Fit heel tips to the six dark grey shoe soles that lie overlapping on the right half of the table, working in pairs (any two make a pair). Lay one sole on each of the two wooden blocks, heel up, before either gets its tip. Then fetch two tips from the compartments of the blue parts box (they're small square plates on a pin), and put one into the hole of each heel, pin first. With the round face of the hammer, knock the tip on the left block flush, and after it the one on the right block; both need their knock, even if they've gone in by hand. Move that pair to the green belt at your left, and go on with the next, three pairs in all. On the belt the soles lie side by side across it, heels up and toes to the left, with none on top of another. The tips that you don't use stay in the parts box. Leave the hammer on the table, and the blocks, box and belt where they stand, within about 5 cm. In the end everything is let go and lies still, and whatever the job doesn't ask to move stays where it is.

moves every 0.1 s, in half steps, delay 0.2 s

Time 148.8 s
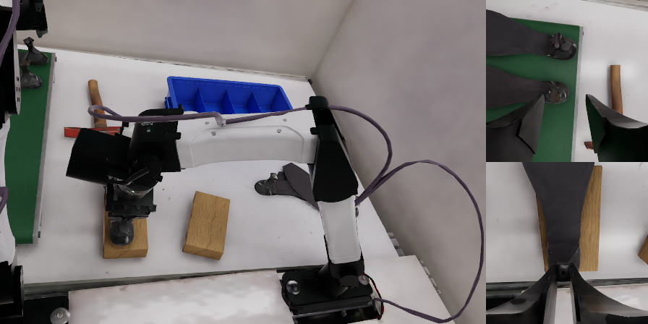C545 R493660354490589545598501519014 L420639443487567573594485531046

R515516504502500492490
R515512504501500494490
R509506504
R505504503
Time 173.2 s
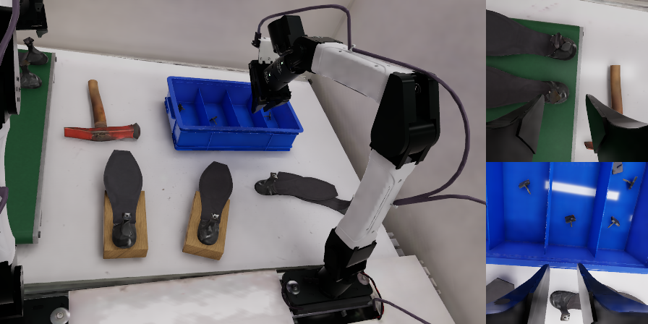C545 R558649444485586549591492541030 L420639443487567573594485531046

R483542551495486503500
R487534544497490503500
R492530531497492503500
R495516526501494504500
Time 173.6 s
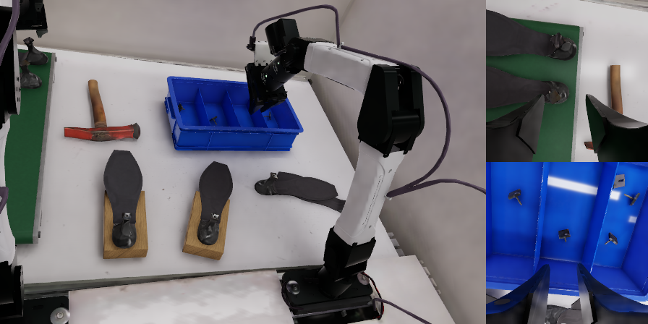C545 R557660448485590542589493546030 L420639443487567573594485531046

R493510527501494504500
R494512525501494504500
R494510525501494504500
R494506523503494505500
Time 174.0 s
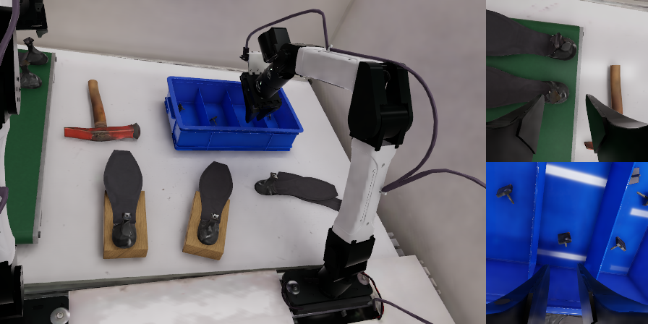C545 R557664448487591539588493547030 L420639443487567573594485531046

R494500523505496505500
R494498523505496505500
R494498525505496505500
R494500525505496505500
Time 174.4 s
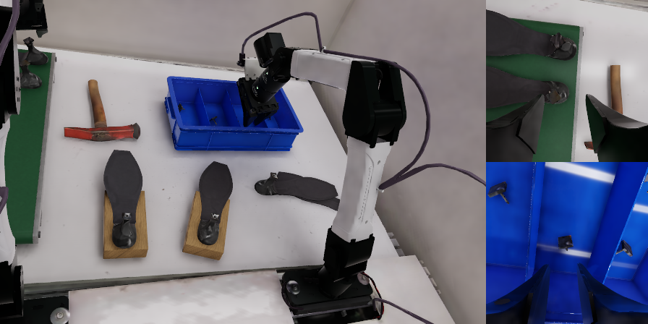C545 R557668448488593536588493547030 L420639443487567573594485531046

R494496525504496507500
R494488525506496508500
R494482525508496508500
R494480525508496508500
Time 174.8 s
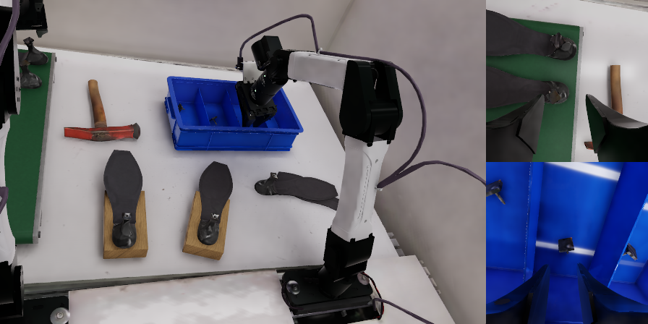C545 R557670448488593534588494547030 L420639443487567573594485531046

R494480525508496508500
R494480525508496508500
R494482523509496506500
R496488517507498506500
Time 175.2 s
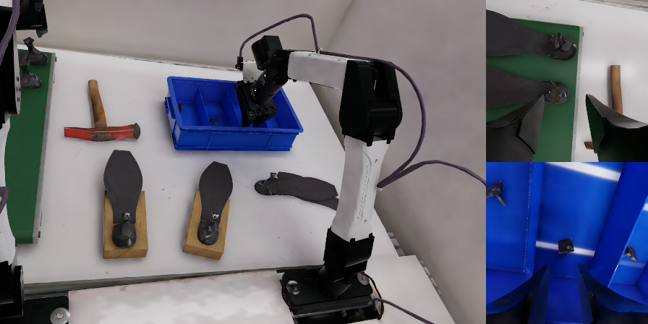C545 R557669449487593535588494548030 L420639443487567573594485531046

R495492511505498503500
R494494507
R497494505
R499496504
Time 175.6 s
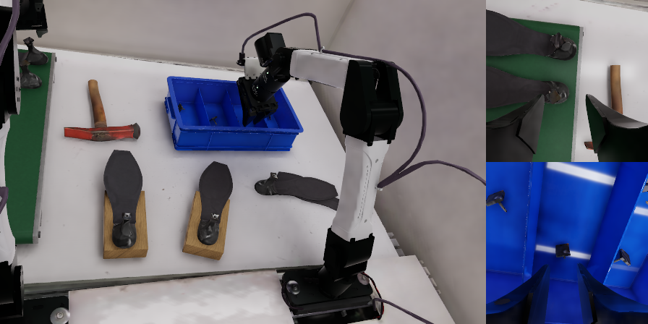C545 R557669450485592536587495548030 L420639443487567573594485531046

R500496502
hold
hold
hold
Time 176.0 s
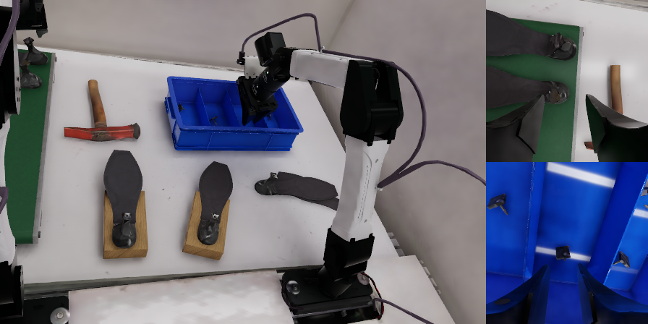C545 R556668451485592537587495549030 L420639443487567573594485531046

R500512498496500499500
R501522496494500499500
R501532496493500496500
R503536495491500496500
R503538495491500496500
R504534493491500496500
R503528495493500496500
R503528495492500498500
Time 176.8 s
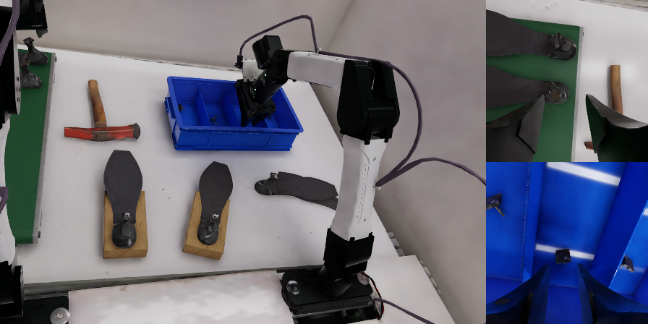C545 R557672451486593535587495549030 L420639443487567573594485531046

R504532493490500498500
R504532493491500496500
R504528493493500496500
R504520493495500497500
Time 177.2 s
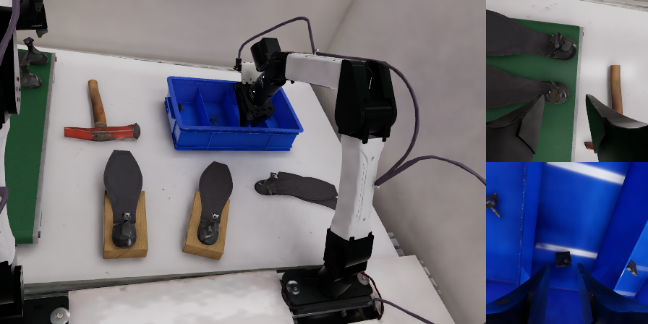C545 R557674451487593533587495549030 L420639443487567573594485531046

R504516493
R504516493
R504516493
R504514493
R504514493
R504510493
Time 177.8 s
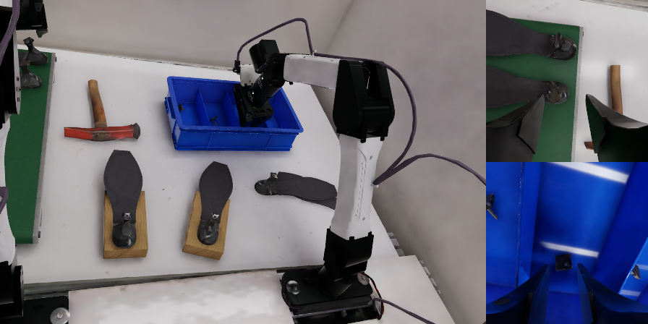C545 R557675451487594532587495549030 L420639443487567573594485531046

R501506494
R503504495
R503504495
R501504494
R501504494
R503504495
R501504494
R501502496
hold
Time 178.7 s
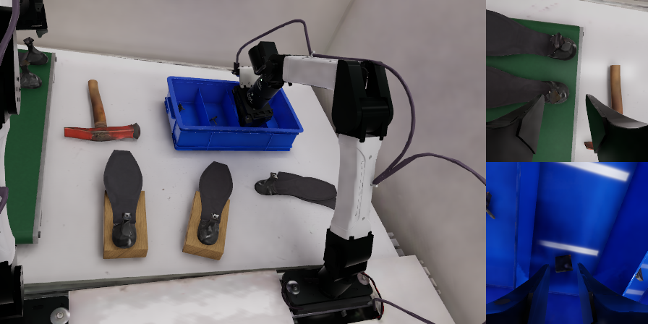C545 R557677450487594531587495549030 L420639443487567573594485531046

hold
R500500500498500500470
R500500500500500500470
R500500500500500500481
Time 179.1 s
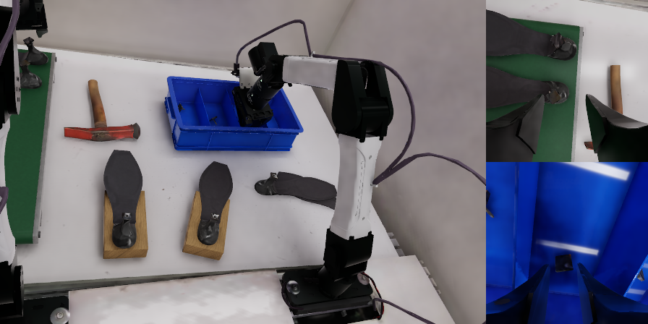C545 R557677450487594531587495549017 L420639443487567573594485531046

R500498500500500500486
R500498500500500500486
R500498500500500500486
R497462503507500504490
R494424509516500508490
R491390512524500510490
R487356517533500515490
R487334519539500516490
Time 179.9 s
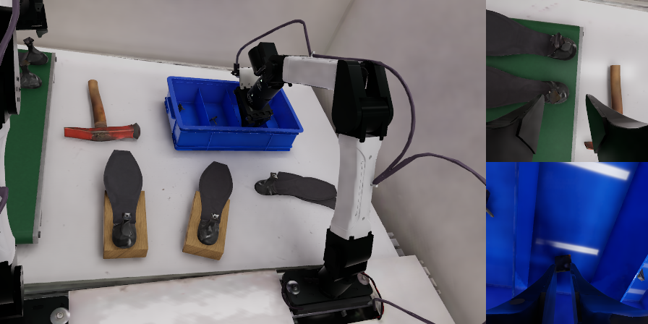C545 R557675450487594532587495549015 L420639443487567573594485531046

R485334519539500518490
R488380514528500513490
R491422510518502509490
R492450508513502505490
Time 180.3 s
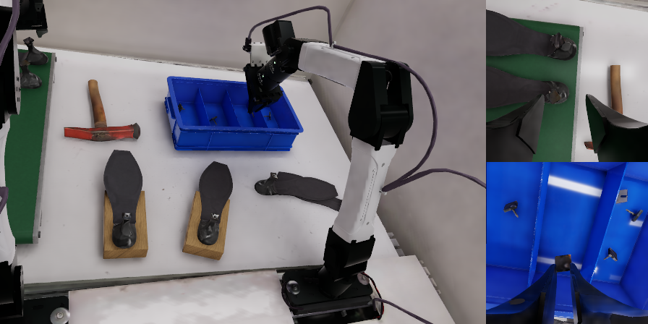C545 R556655453481587546587494548015 L420639443487567573594485531046

R494458507511502505490
R492458508511500505490
R492458508511500505490
R492458508511500505490
R494460509509500504490
R494468507507500504490
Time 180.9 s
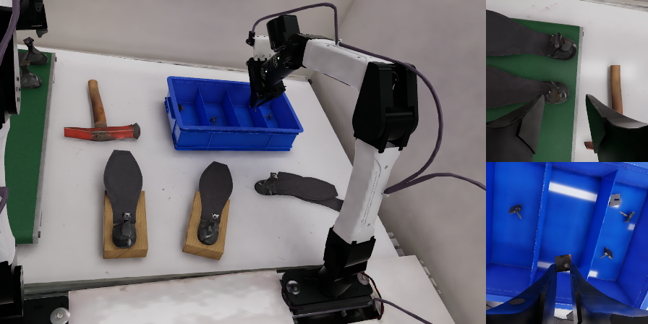C545 R556653453480586548587493548015 L420639443487567573594485531046

R495484503
R499502498
R499512496
R499512496
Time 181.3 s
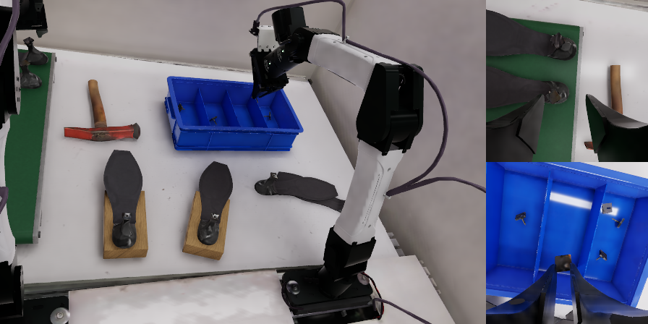C545 R555648454479583552588493548015 L420639443487567573594485531046

R499512498
R500512498
R500510498
R500510498
R500510498
R500510500
R500510500
R486508474503500503490
R470504449506498508490
R457500425512498511490
R463474451516498510490
R461452465525502515490
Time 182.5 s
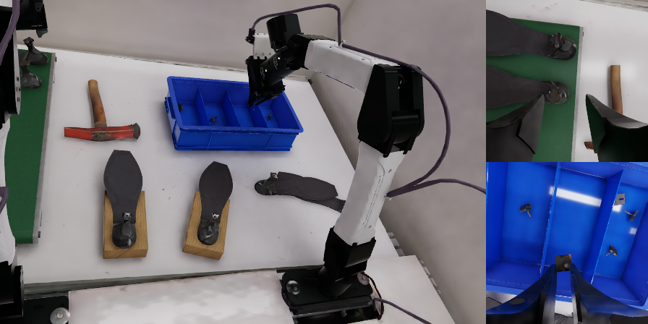C545 R552654445478586547587495550015 L420639443487567573594485531046

R462454470529504518490
R462470447527504517490
R469476461521504514490
R463468466523504514490
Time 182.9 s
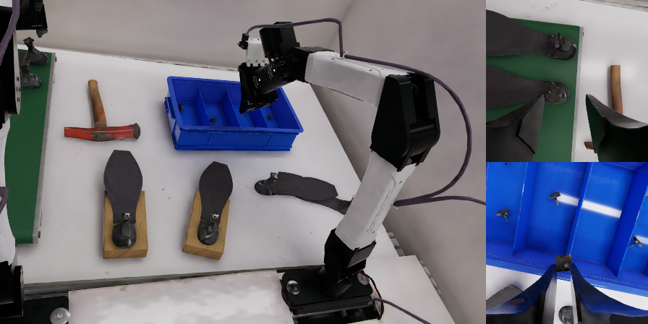C545 R546651435472581552586497551015 L420639443487567573594485531046

R465466468525506517490
R461474449525506517490
R469474461521506514490
R465468466523506516490
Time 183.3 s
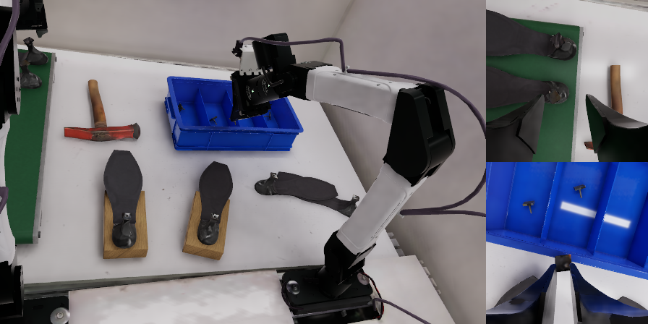C545 R540650426467576556585498553015 L420639443487567573594485531046

R467468467523510516490
R463474449523508516490
R471474462519506515490
R472472466520508518490
